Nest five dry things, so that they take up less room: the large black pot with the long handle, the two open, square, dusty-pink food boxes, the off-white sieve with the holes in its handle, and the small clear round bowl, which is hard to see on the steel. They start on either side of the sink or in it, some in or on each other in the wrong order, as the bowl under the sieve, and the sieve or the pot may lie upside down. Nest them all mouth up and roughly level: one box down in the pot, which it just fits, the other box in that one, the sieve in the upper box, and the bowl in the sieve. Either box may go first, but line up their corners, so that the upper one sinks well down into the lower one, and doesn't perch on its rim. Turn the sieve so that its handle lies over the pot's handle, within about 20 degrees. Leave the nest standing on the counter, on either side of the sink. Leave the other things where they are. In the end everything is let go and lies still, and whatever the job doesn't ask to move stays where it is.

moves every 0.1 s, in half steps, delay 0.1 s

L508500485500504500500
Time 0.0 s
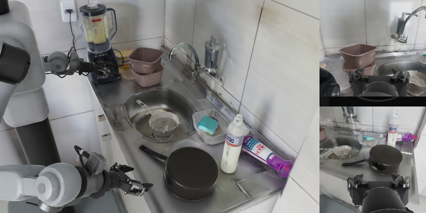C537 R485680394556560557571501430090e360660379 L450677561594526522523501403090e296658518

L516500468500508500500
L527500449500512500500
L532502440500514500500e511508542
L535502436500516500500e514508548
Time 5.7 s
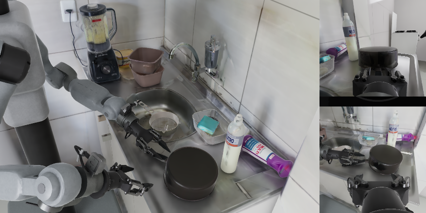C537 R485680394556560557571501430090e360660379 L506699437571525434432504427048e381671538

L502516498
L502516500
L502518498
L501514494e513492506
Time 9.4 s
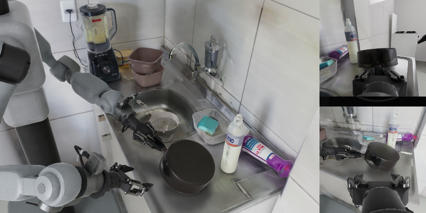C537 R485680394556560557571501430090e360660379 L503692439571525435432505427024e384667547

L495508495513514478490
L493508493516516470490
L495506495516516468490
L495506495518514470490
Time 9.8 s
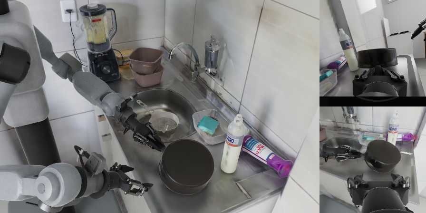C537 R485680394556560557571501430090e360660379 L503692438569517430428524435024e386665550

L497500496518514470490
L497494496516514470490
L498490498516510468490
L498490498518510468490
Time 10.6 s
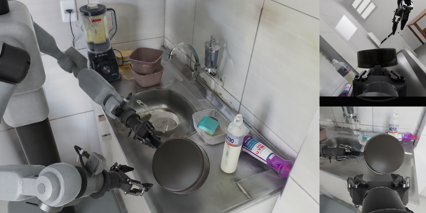C537 R485680394556560557571501430090e360660379 L501687436562505421442570459024e392659555

L498488498518506468490
L499486496519504466490
L497490496520504468490
L499494496520504468490
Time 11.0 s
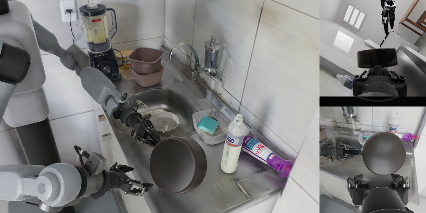C537 R485680394556560557571501430090e360660379 L500684435559502419459587473024e395656556

L498490498518504468490
L498494498518502468490
L499494496521500466490
L499496494520500468490
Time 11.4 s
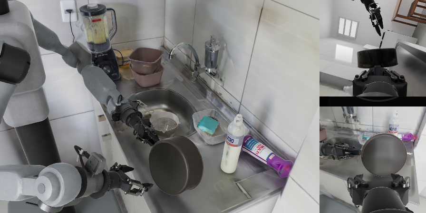C537 R485680394556560557571501430090e360660379 L499683435557501418481597488024e398654557

L497494494518502468490
L497494492519502466490
L501498496513500482490
hold
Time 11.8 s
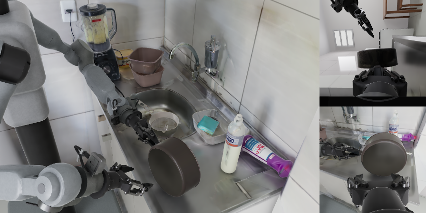C537 R485680394556560557571501430090e360660379 L498682434556500417503600502024e400652558

L502496498e494506497
Le495506495
L502496500
L504496501
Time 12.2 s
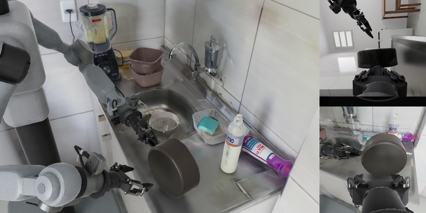C537 R485680394556560557571501430090e360660379 L498683433556501417504600503024e400652558

hold
hold
hold
hold
hold
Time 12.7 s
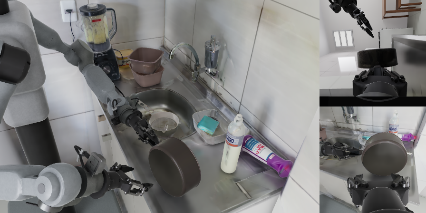C537 R485680394556560557571501430090e360660379 L498682433556500417504600503024e400652558

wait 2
L496498503505498493490
L493498507512494485490
L487498510519492478490
L485498510524490473490
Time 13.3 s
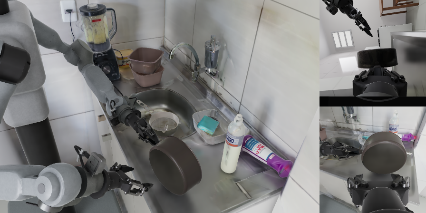C537 R485680394556560557571501430090e360660379 L498681434559500419512599509024e400652559

L483496510524490473490
L481498509524490475490
L482500512526490475490
L484500512528490475490
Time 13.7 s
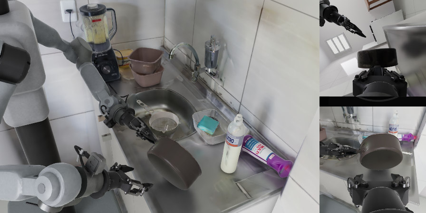C537 R485680394556560557571501430090e360660379 L495681437565502424530591528024e399650562

L484500512528488475490e490500511
L484500512528488475490e485508508
L484504514527488477490
L486504516527488477490
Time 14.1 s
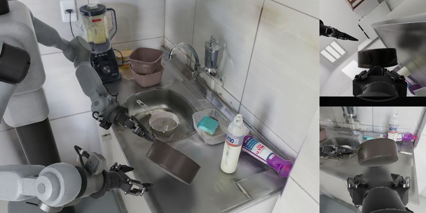C537 R485680394556560557571501430090e360660379 L493681439572504431543576549024e398650563

L484506514529488478490e481512504
L486508514529488478490e472522500
L488510517527486481490
L489512519531486482490
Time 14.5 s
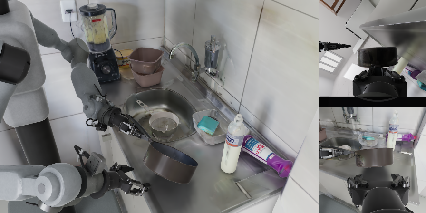C537 R485680394556560557571501430090e360660379 L490682441578505438549555567024e395652563

L486514516533488482490e478516497
L484516514531488482490e471526494
L485518518528486484490
L489520519532486484490
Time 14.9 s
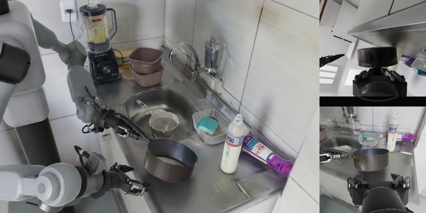C537 R485680394556560557571501430090e360660379 L487684444584507447549530582024e393654562

L486520512530490486490
L487518510526492489490e487514492
L488518511521492491490e483516492
L492516513517490492490
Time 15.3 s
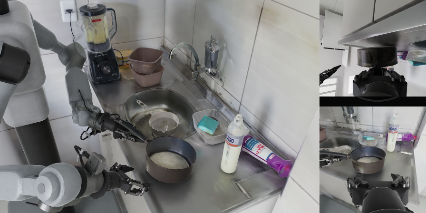C537 R485680394556560557571501430090e360660379 L485688445588508454546507589024e392656561

L494518513517492494490
L492518511517492494490
L492520513519492492490
L494516511513496496490
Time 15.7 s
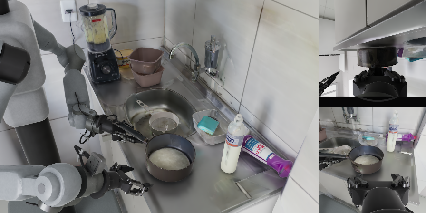C537 R485680394556560557571501430090e360660379 L484689447591508459541494591024e391657559

L497514510
L499512510
L499512510
L498512512
L498512512
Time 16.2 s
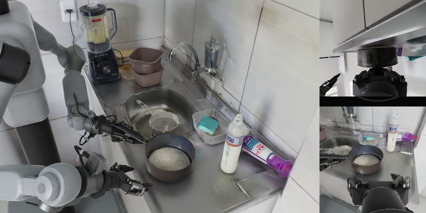C537 R485680394556560557571501430090e360660379 L484690447591508460541491591024e392657559

L501508510
L501506508
L501504506
L501504504
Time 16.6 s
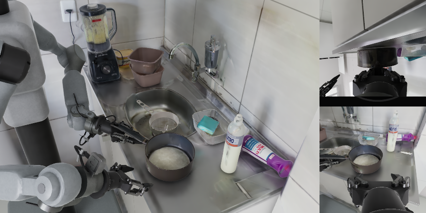C537 R485680394556560557571501430090e360660379 L483690447591509460540490591024e391657559

hold
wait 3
L498506502496498497490
L496510503493498495490
L494508499495500495524
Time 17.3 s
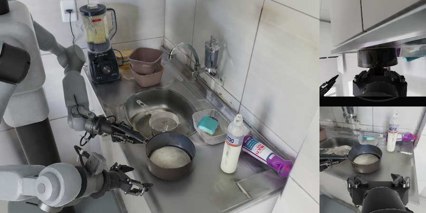C537 R485680394556560557571501430090e360660379 L484692449592507462539491592024e391657559

L497502496498502500524
L497498492500502500520
L497492490498502500506
L497492492
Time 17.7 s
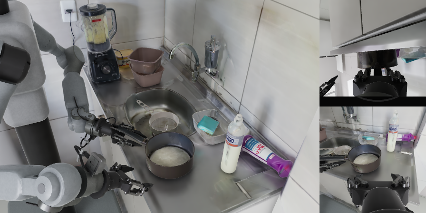C537 R485680394556560557571501430090e360660379 L484693450592506462538492592046e390658559

L497492492
L497494492
L484498500498502498500
L471500508
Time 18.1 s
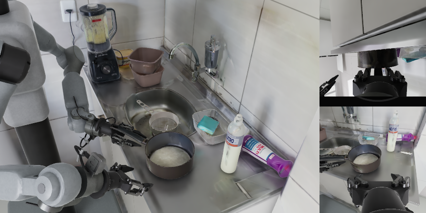C537 R485680394556560557571501430090e360660379 L483692449592505461539492592047e390658559

L455510522498500498500
L446512527
L441518530496504503500e481486536
L445518533493506509500e484478542
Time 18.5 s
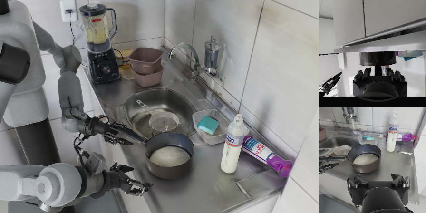C537 R485680394556560557571501430090e360660379 L474693453592503460540493591047e385658563

L455516534492506511500
L460512525493506509500
L469510522495506507500
L482506512497504504500
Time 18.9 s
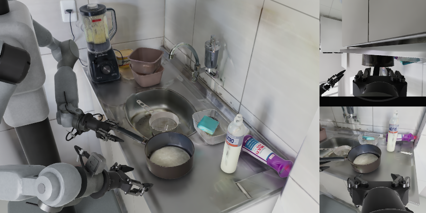C537 R485680394556560557571501430090e360660379 L465696459590507456544501590047e381654571

L486504512497502504500
L485506510
L484508514499502506500
L485506510
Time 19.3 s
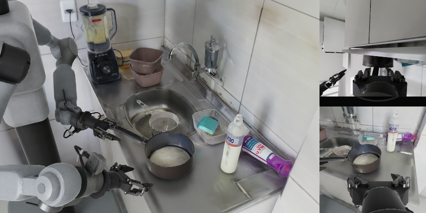C537 R485680394556560557571501430090e360660379 L462697461589508454545504589047e379653574

L487504510497502504500
L487506508
L488506511497502504500e476500511
L491504507e475502509
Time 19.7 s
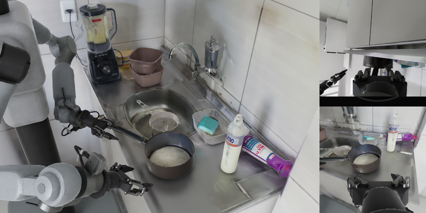C537 R485680394556560557571501430090e360660379 L459698463588510453547506588047e377651576

L497502506
hold
hold
hold
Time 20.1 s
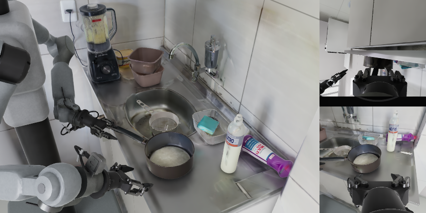C537 R485680394556560557571501430090e360660379 L459699464587510453547507588047e375652577

R503498496e501496494
R510488487494498497500e503486478
R521478477485496492500e506472454
R532464470479494489500e509456433
R542452473476490487500e517438416
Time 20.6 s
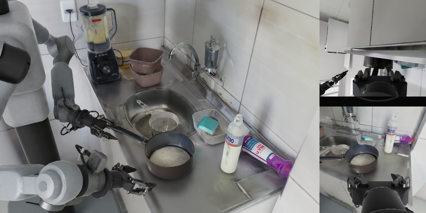C537 R488678392557560555572496430090e360657375 L459699464587510453547507588047e375652577

R553438481472486484500e529422401
R561432500470480484500e542406395
R567426525470476482500e557390395
R571428556474472482500e572380401
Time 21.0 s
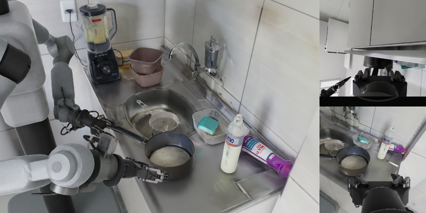C537 R501663389561563549576473441090e367640354 L459699464587510453547507588047e375652577

R567438590478468483500e591372411
R560450623484464486500e609370428
R545468657489462490500e626376446
R532486682495462493500e642384467
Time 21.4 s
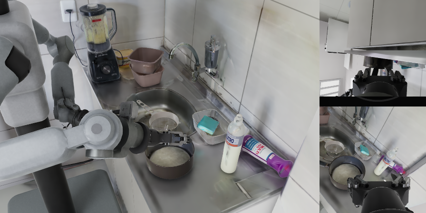C537 R515650408558560554581457461090e385616339 L459699464587510453547507588047e375652577

R507506701500462498500e651398490
R484524712503464504500e654416511
R461538713509466509500e654436529
R442546708513468512500e647456544
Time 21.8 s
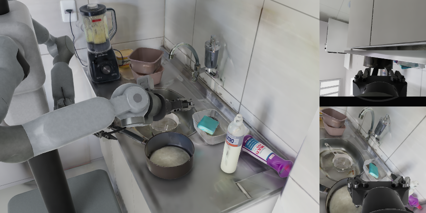C537 R518649446546557568587456478090e413598337 L459699464587510453547507588047e375652577

R426556692512474516500e636476555
R414558674513478520500e623494561
R409552653513480520500e605504562
R416546626510486517500e587510558
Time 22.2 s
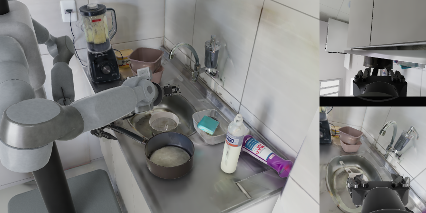C537 R508657479531553579593466487090e437592345 L459699464587510453547507588047e375652577

R426540599508490517500e568516551
R438530572506490513500e547514539
R462516543505494509500e527510524
R483508518e511504510
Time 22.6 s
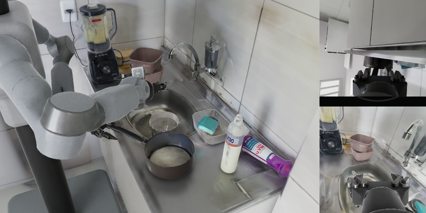C537 R494665500518550585597478492090e450595355 L459699464587510453547507588047e375652577

R497504504
hold
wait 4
R500500518500502502500
R499500536
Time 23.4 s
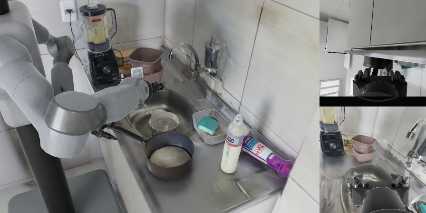C537 R493665502518550585598479492090e453595357 L459699464587510453547507588047e375652577

R492500557501504504500
R493500570501506506500
R488502577501504508500
R489500579501502506500
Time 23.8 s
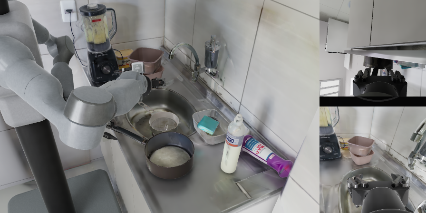C537 R493666511520550584598483488090e459597363 L459699464587510453547507588047e375652577

R490500577501502506500
R490500577501504506500
R490500577501504508500
R490500577501504508500
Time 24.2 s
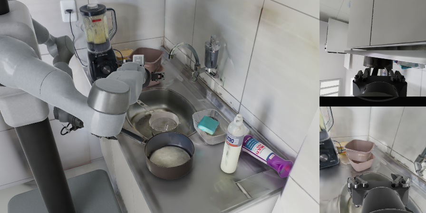C537 R492666527521551583598489483090e469600378 L459699464587510453547507588047e375652577

R496498578501504508494
R496500578503504508494
R502498577503506508490
R500500575501506510493
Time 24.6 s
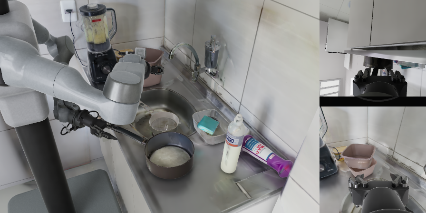C537 R492667542521552583597495478084e475603392 L459699464587510453547507588047e375652577

R504498577501504508488
R506496577501504508491
R508498574501506510486
R510496576500506512490
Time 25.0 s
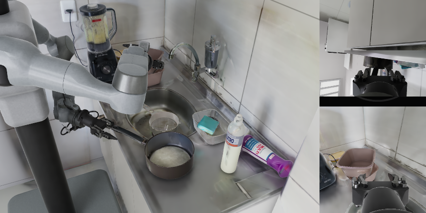C537 R494667556521553582596502473071e478606406 L459699464587510453547507588047e375652577

R512498574500506512483
R516494575501508510488
R513496568499506510482
R508496560501504510488
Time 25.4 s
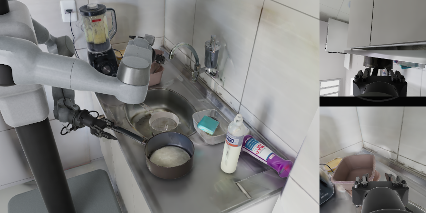C537 R497667570521555580594510468052e479608420 L459699464587510453547507588047e375652577

R507496549501504508493
R502498529
R501496522500502502489
R505498523499502504489
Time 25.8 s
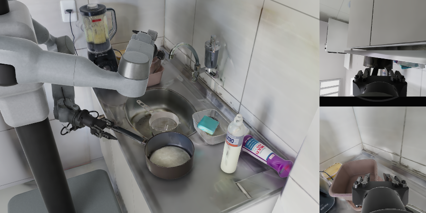C537 R499667578521556580593515466042e479609429 L459699464587510453547507588047e375652577

R505498525501502504492
R503498521e499488520
R500498514e500486516
R502496512498500500500
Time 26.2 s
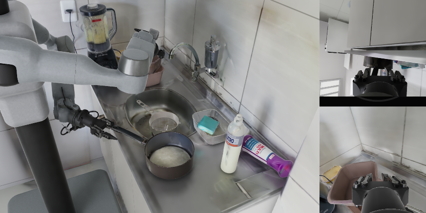C537 R499667582521557580592517464032e478608433 L459699464587510453547507588047e375652577

R504496513500502502500
R502496512
R503496510
R503496508500500502500
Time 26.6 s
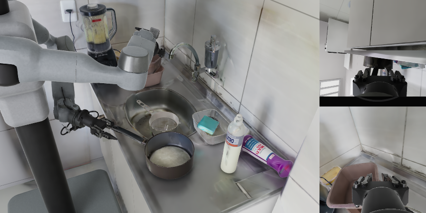C537 R500667584521557579591518463032e478607435 L459699464587510453547507588047e375652577

R501496506
R499496504
R498496502
R500496502
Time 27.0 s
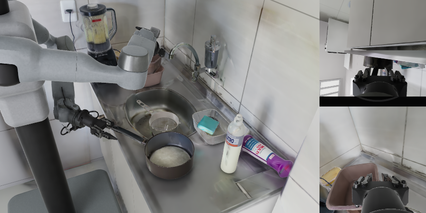C537 R500667585521557579591518463032e478608436 L459699464587510453547507588047e375652577

R500496502
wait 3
R498510502
R498522502
R496534501
R494536499
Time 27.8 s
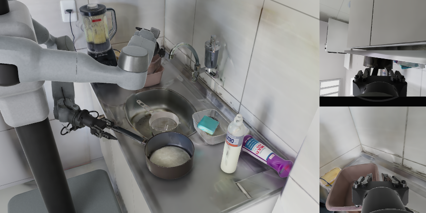C537 R500668586521557580591518463032e478608437 L459699464587510453547507588047e375652577

R494530499498500502500
R496520499
R496516499
R496518499
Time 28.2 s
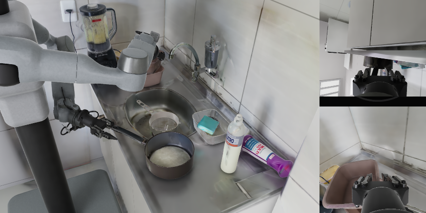C537 R499673586520558579591519463032e477610438 L459699464587510453547507588047e375652577

R496518499
R496518499
R496516499
R498516500
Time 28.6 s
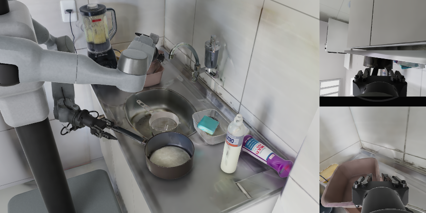C537 R499675586520558579591519463032e477611438 L459699464587510453547507588047e375652577

R498514500
R498510500500500500468
R498506500500498500468
R500504500498500500480
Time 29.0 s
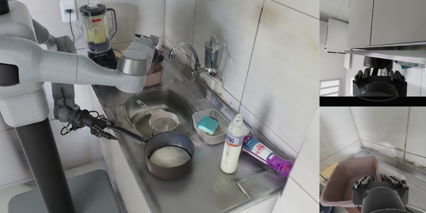C537 R499676586520558579591519463012e477612438 L459699464587510453547507588047e375652577

R500504498
hold
hold
hold
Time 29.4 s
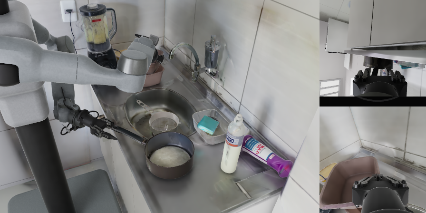C537 R499677586520558579591518463004e477612438 L459699464587510453547507588047e375652577

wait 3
R498490498
R497478496
R495462493
R497446494
R497440496
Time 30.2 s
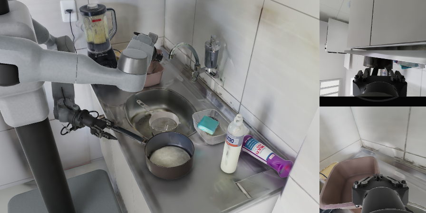C537 R497673585520559578591518463004e477610437 L459699464587510453547507588047e375652577

R497440496
R498460498
R502480500
R504494501
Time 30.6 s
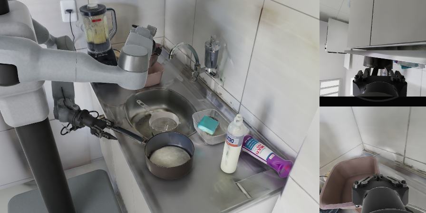C537 R496665584520559578591518463004e478607435 L459699464587510453547507588047e375652577

R502494502
R502494502
R502494502
R502496500
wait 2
